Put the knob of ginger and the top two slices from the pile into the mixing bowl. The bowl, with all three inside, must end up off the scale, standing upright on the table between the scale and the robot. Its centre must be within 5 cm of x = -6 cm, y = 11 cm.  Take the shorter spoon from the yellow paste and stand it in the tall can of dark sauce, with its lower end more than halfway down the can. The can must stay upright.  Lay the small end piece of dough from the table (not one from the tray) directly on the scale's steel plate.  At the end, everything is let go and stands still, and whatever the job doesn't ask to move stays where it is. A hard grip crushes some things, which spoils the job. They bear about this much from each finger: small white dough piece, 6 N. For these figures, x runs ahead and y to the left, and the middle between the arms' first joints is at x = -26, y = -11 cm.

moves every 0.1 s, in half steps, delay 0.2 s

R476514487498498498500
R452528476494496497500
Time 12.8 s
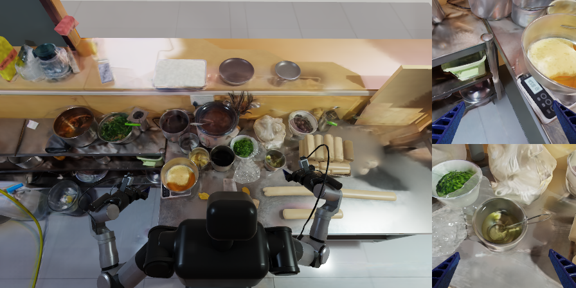C560 R612795386469557576592499539104e612775276 L407798361532558575592498462104e406768250

R420548460489492493489
R402556451487490492488
R392562446483486492484
R392562448483484490490
R392560446483484490486
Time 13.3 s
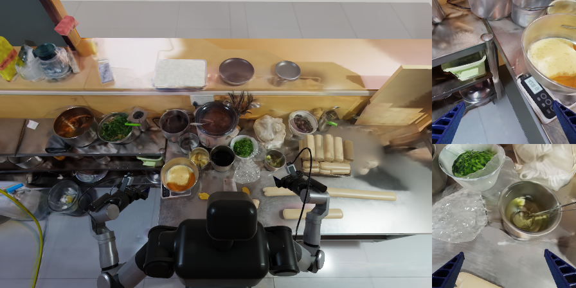C560 R596805378468565569590498543091e607779271 L407798361532558575592498462104e406768250

R391558444481484493490
R393554444483486494487
R393552442485486494491
R406546450487488496491
R422540462490490497495
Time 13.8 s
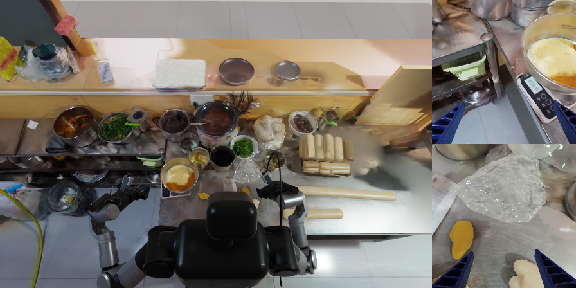C560 R570821365467577554584498554070e600783268 L407798361532558575592498462104e406768250

R448534477494494499500
R466528490
R486518498
R494506497
hold
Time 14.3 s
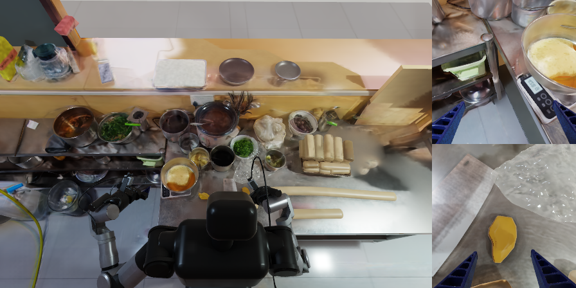C560 R556829358466581548581499559063e594786267 L407798361532558575592498462104e406768250

hold
R488522516
R478540531498498502500
R477542525
R486536516
R493522507500500500460
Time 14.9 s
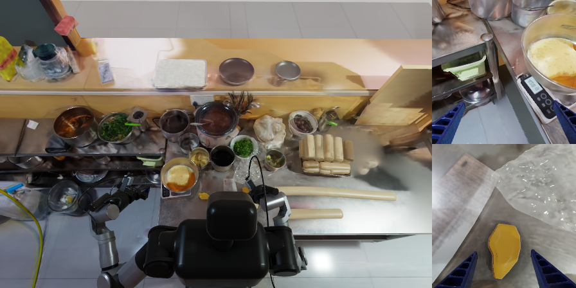C560 R553834361465581547580500560063e592787269 L407798361532558575592498462104e406768250

R496506503500500500460
R498500500500500500460
R498500500500500500460
R498500500500500500460
R498500500500500500460
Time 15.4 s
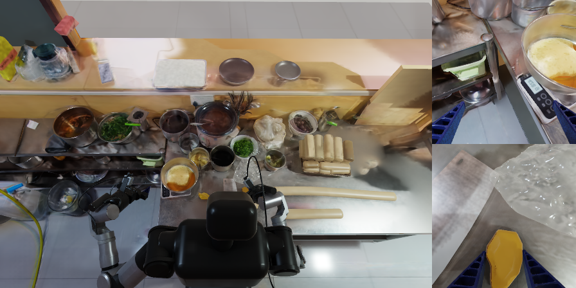C560 R552838363465581547580500560043e590788270 L407798361532558575592498462104e406768250

R479474495500498500490
R460448489
R418428505502486502490
R389424517502474502490
R375424529504470501490
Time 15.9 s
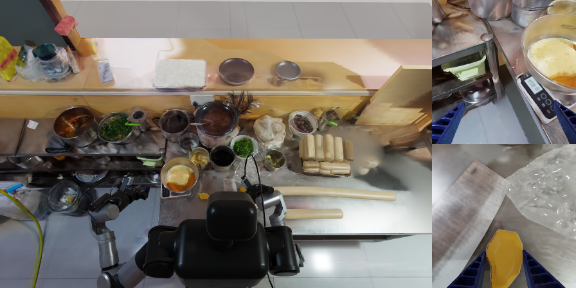C560 R546832362464582545579501561043e589788274 L407798361532558575592498462104e406768250

R375432529502470502490e480482620
R375438529503468504490e482470623
R379442531504466501490
R375448531503466506490
R371450532503466508490e455452599
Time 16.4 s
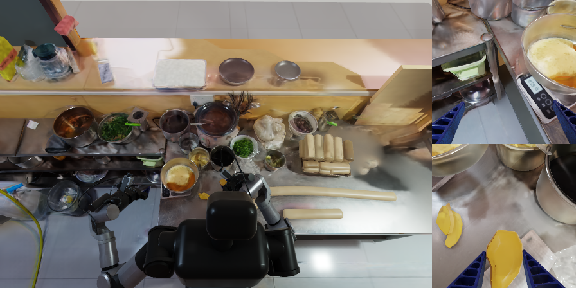C560 R514814368451580535560501580043e581786300 L407798361532558575592498462104e406768250

R371462532505468507490e460444590
R371470534507470507490
R369490530503472510490
R367504532504472512490
R379534529503478510490e435450541
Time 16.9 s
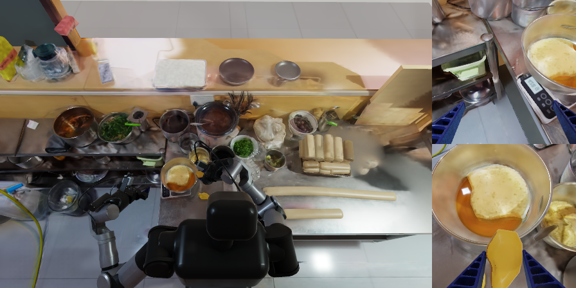C560 R480804376436574522533501594043e568775322 L407798361532558575592498462104e406768250

R434530517501490504490e476462532 Le500500500
R491518507e502478518 Le500500500
R458524516503492504490
R455524514503492506490e471476512 Le500500500
R484514504e496480513 Le500500500
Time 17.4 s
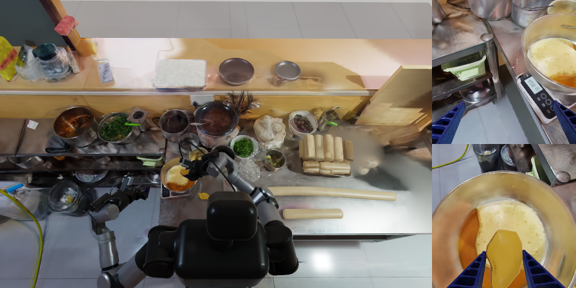C560 R459808381429569514519500598043e556766329 L407798361532558575592498462104e406768250

R485530512502496500490
R481526507e483486506 Le500500500
R494514501e499486510 Le500500500
R503500506e512486511 Le500500500
R505502503e509488509 Le500500500
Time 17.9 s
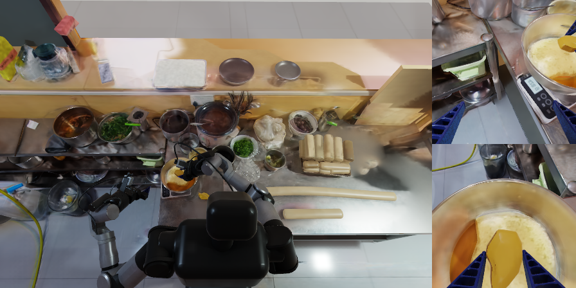C560 R452814382427568510515501599043e551762331 L407798361532558575592498462104e406768250

R505502503e509488509 Le500500500
R481526509502498502490
R479526507e474488502 Le500500500
R492514501e493484507 Le500500500
R501514508
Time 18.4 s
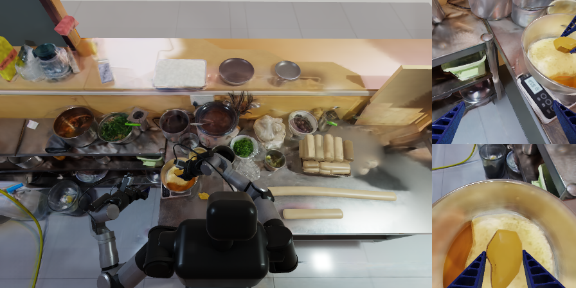C560 R450816382427567510513500599043e550759333 L407798361532558575592498462104e406768250

R501514506e497490505 Le500500500
R500508502e501486508 Le500500500
R499514506
R503516508500500500514
R502508502498502500514
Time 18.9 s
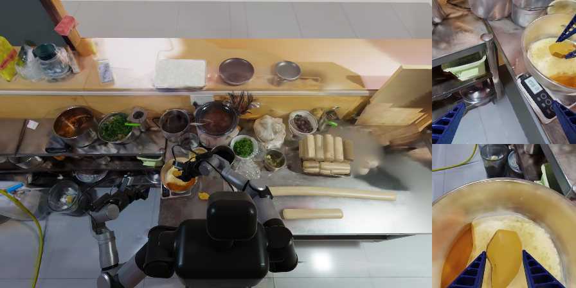C560 R449819382426567510513500599043e548757334 L407798361532558575592498462104e406768250

R503500504500502500512
hold
R503500506
R503500506
R503500504
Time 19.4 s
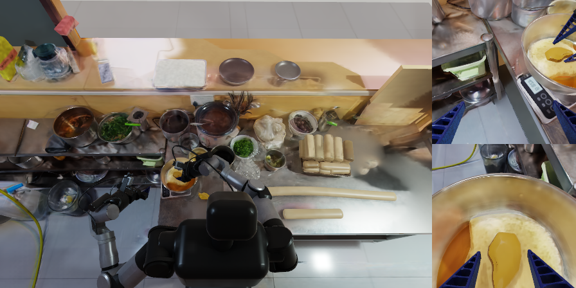C560 R449820382426567510513500599055e547757333 L407798361532558575592498462104e406768250

hold
hold
R516474500
R534452499
R574444496500504498500 L531510504494508513500
